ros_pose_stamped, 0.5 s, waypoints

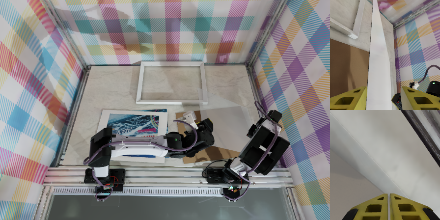R 193 -484 27, 15 -20 -97, -64 -77 6, 0. L 186 -173 240, 81 -45 -38, -1 -66 75, 34. Camera -167 -23 960, 50 3 -86, 0 -100 -3
right_pose: {position: {x: 0.1929, y: -0.4843, z: 0.0267}, orientation: {x: 0.934, y: -0.333, z: 0.105, w: 0.070}}
right_gripper: {position: 0.0000}
left_pose: {position: {x: 0.1860, y: -0.1727, z: 0.2395}, orientation: {x: 0.811, y: 0.186, z: 0.414, w: 0.370}}
left_gripper: {position: 0.0344}

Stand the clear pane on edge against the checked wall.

right_pose: {position: {x: 0.1923, y: -0.4718, z: 0.0188}, orientation: {x: 0.939, y: -0.328, z: 0.094, w: 0.036}}
left_pose: {position: {x: 0.1868, y: -0.1712, z: 0.2465}, orientation: {x: 0.808, y: 0.188, z: 0.416, w: 0.373}}
left_gripper: {position: 0.0333}
